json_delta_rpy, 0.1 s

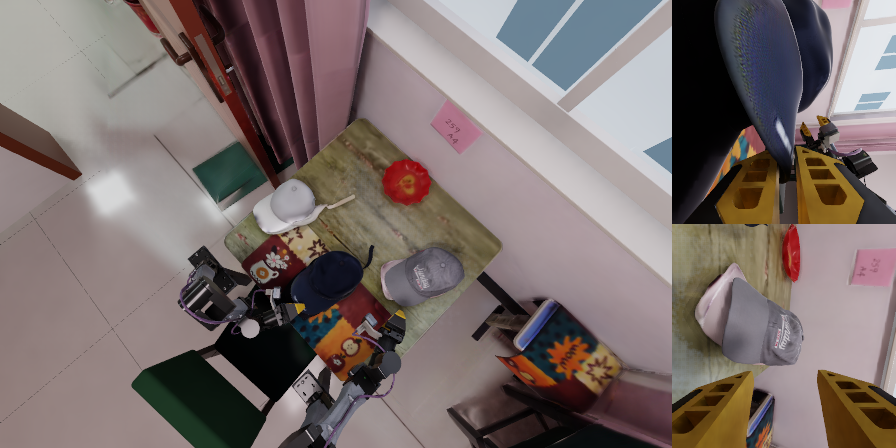R 388 -269 161, 88 33 -33, 32 11 94, 49. L 175 -29 94, 93 -36 -4, 1 -10 100, 9. Camera 275 -113 1256, 16 18 -97, 73 -68 -1

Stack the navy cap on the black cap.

{"left": {"grip": 0.06}}
